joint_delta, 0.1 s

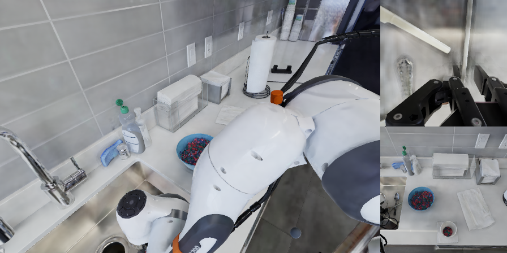R joints 50 60 2 -90 -4 151 33, 416 523 -146, 1 0 -100, -35 94 0, 26. Camera 156 507 584, 67 -39 -63, -53 -85 -4

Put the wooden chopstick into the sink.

R500463501474501485501535
